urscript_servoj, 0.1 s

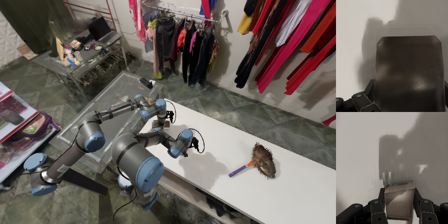R joints -120 -98 -133 -39 90 39, 283 -622 20, 0 0 -100, -94 -34 0, 40. L joints -136 -154 -36 -80 90 32, 501 -417 22, 0 0 -100, -98 -19 0, 83. Camera -160 -572 1163, 58 9 -81, 16 -99 0
servoj([-2.0992, -1.7105, -2.3219, -0.6775, 1.5702, 0.6779]) # right
rq_move(139) # right
servoj([-2.3812, -2.6872, -0.6245, -1.3913, 1.5754, 0.5566]) # left
rq_move(13) # left

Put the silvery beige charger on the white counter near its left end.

servoj([-2.0990, -1.7140, -2.3253, -0.6692, 1.5699, 0.6783]) # right
rq_move(255) # right
servoj([-2.3811, -2.6912, -0.6324, -1.3829, 1.5737, 0.5569]) # left
rq_move(130) # left
